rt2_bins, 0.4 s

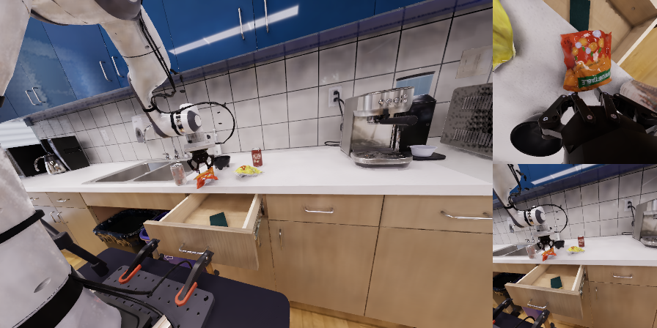R 593 124 213, -1 0 -100, -63 77 0, 45. Camera -11 -343 464, 89 33 -30, 30 -94 -14

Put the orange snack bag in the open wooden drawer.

0 128 128 128 128 128 128 122
